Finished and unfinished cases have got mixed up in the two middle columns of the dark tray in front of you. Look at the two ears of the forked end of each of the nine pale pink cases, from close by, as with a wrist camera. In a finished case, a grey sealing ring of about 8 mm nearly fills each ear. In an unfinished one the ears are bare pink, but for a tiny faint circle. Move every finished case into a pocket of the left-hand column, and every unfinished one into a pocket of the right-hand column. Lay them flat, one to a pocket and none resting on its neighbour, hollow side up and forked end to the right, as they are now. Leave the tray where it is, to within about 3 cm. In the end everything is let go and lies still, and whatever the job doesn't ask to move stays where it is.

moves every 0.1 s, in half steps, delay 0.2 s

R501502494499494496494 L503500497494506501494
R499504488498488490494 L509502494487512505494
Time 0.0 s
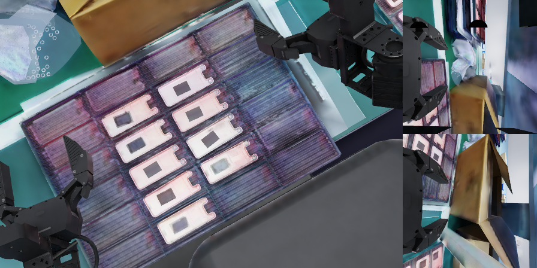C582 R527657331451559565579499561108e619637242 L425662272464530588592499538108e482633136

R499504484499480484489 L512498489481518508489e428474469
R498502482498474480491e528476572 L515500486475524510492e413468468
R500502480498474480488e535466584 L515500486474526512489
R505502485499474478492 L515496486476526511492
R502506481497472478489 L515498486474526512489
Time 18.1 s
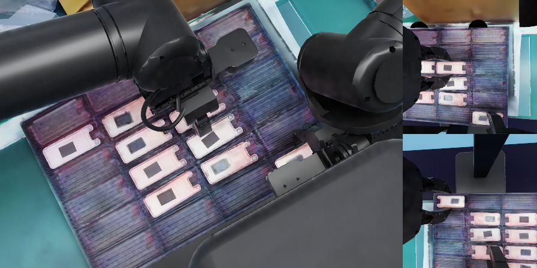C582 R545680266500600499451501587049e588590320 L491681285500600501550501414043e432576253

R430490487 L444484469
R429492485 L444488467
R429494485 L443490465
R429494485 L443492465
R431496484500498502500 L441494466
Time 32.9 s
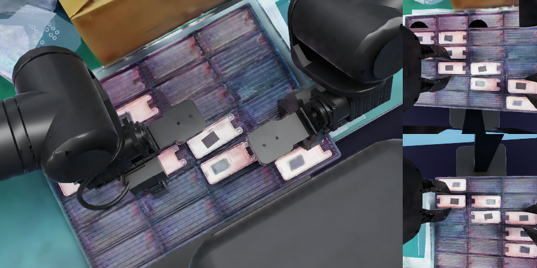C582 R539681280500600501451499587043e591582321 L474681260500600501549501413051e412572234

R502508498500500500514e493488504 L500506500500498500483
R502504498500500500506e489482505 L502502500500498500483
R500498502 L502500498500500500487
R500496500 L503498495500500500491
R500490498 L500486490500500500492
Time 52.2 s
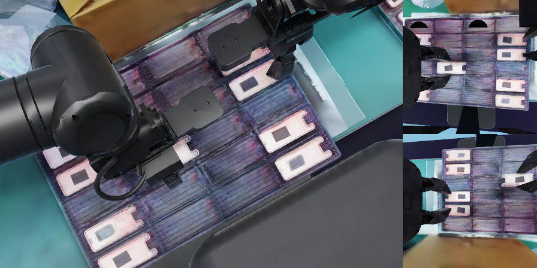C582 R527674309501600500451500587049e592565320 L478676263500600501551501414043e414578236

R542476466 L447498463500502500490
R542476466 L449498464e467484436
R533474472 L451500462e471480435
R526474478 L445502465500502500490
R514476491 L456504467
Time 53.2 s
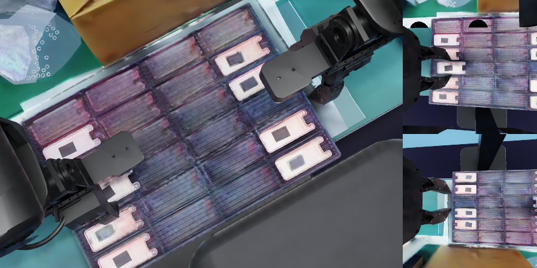C582 R541664297500600500451500587049e606563314 L453677248500600502550502413043e399574206

L494502489
L496502491
L494502493
Re497482497 L494504491e500484490
Re497478497 L494506491e500484492
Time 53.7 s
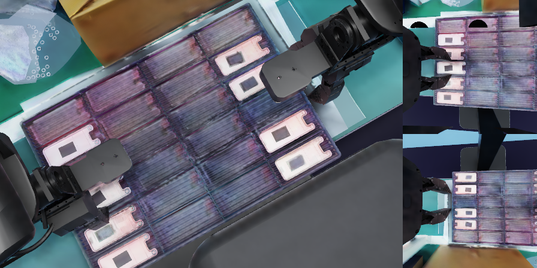C582 R541664297500600500451500587049e606561314 L449678246499600502550502413043e398573202

L492506492
L496508491
L499506494
L503502495
L503500497
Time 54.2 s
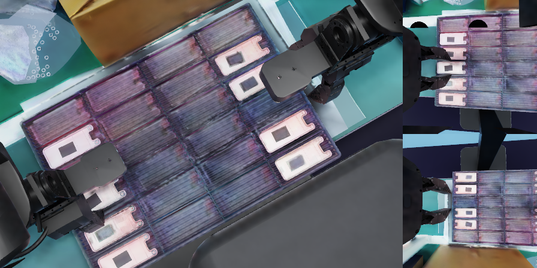C582 R541663298500600500451500587049e605559314 L447679245499600502550502413043e398572199

L503500497
L503500497
L503500497
hold
hold
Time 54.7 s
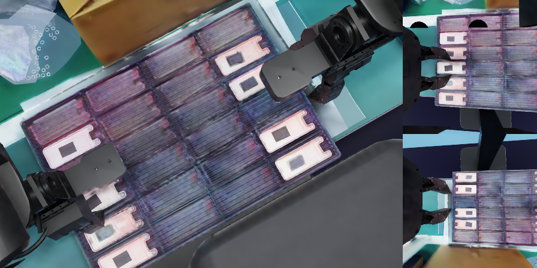C582 R541664297500600500451500587049e605558314 L447679245499600501549502413043e398572199

hold
L500510498
L500518498
L500518498500500500507
L498514500
L498508502500500500514
L498506500500500500507
L498502500
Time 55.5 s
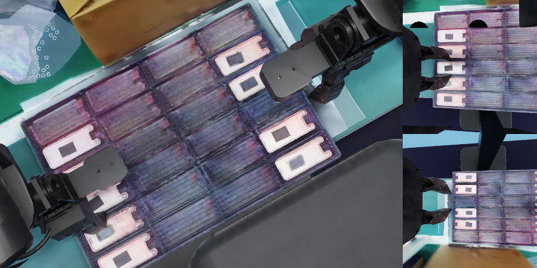C582 R541664297500600500451500587049e605558314 L447682244500600502549501413044e398573199

L500498500
L498486498
L494476499
L481462496e499472469
L470450492e499470451
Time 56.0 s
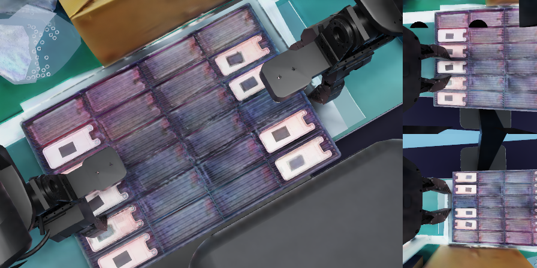C582 R541664297500600500451500587049e605558314 L447681243500600501549501413051e398572198

L467448489
L466450487
L471456488
L476462491
L484472493
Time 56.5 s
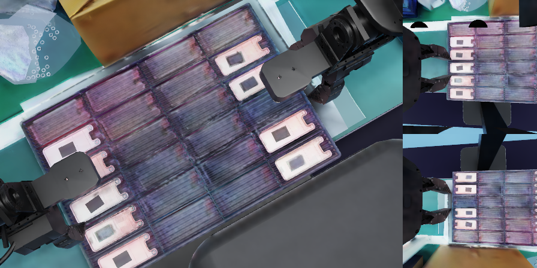C582 R541664297500600500451500587049e605558314 L440669240500600501549501413051e398568185

L489478498
L494488499
L496496501
Le501492504
hold
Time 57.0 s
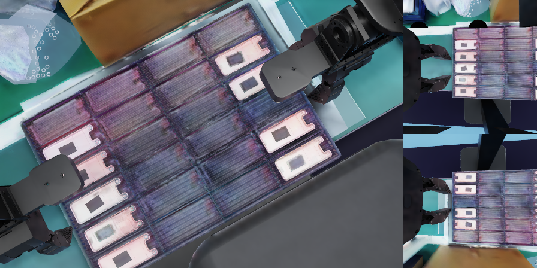C582 R541664297500600500451500587049e605558314 L438663239500600502549501413051e399567177

L496500501
hold
hold
hold
hold
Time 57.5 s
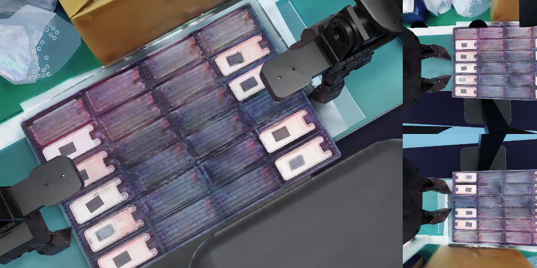C582 R541664297500600500451500587049e605558314 L438663239500600502549502413051e399566177

hold
hold
hold
hold
hold
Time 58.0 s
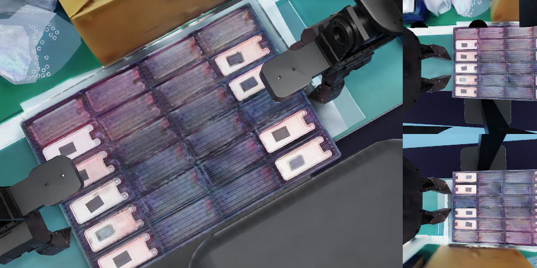C582 R541664297500600500451500587049e605558314 L438663239500600502549501413051e399566177

hold
hold
hold
hold
hold
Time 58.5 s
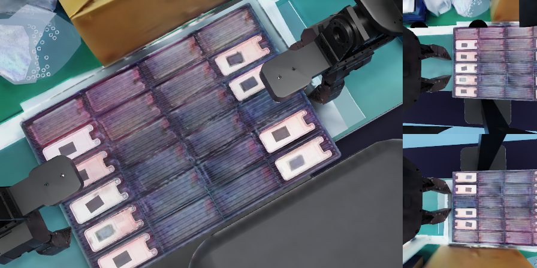C582 R541664297500600500451500587049e605558314 L438663239500600502549501413051e399566177

done
